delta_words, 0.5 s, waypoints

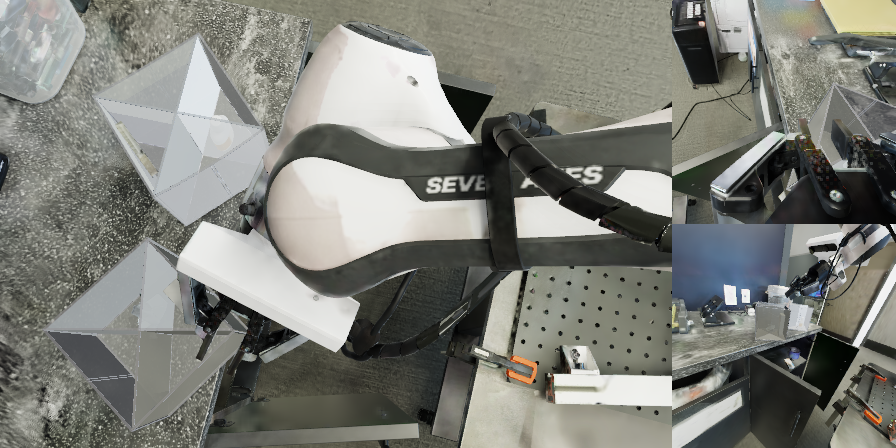R -113 616 2, -43 63 -64, -89 -16 43, 30. Camera 1208, 0 98 21, 100 0 0

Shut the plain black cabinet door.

R right 44 down 13 near 56 tipaway 12 ccw 12 tipright 2 close 27
